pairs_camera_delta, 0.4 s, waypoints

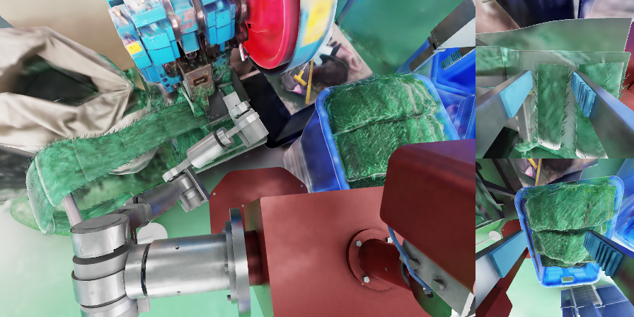R 485 -237 555, -3 26 97, 99 -9 6, 74. L 4 -142 841, -1 -7 100, 43 90 7, 51. Camera 804, 5 -25 -97

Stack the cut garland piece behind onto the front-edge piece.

R: position x=+0 y=+0 z=+0 rotation rx=+0.0 ry=+0.0 rz=+0.0 | L: position x=-1 y=-2 z=+8 rotation rx=-14.3 ry=+6.4 rz=+0.5 grip=+1
